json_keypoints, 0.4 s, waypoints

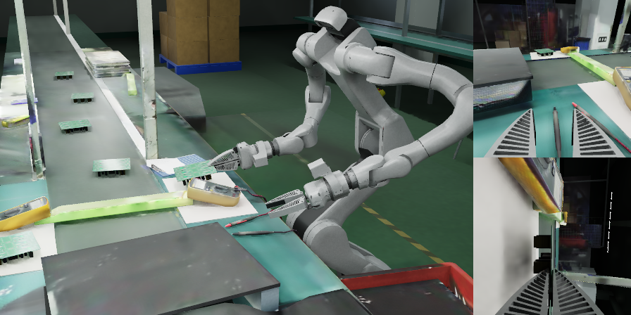R 398 -185 73, 98 -6 -17, 17 0 99, 3. L 356 282 91, 90 -26 -35, -28 -96 0, 58. Camera 997 1676 819, -33 -88 -34, -94 35 0
{"right": {"points": [280.4, -178.0, 92.8, 396.6, -184.8, 61.5, 400.4, -184.9, 83.9]}, "left": {"points": [248.4, 313.8, 133.5, 345.2, 245.0, 90.9, 367.1, 319.8, 91.1]}}

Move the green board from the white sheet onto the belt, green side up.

{"right": {"points": [286.7, -179.8, 94.4, 403.3, -186.6, 65.0, 406.5, -186.7, 84.8]}, "left": {"points": [248.3, 314.0, 133.1, 344.9, 244.4, 90.6, 367.2, 321.1, 90.8]}}
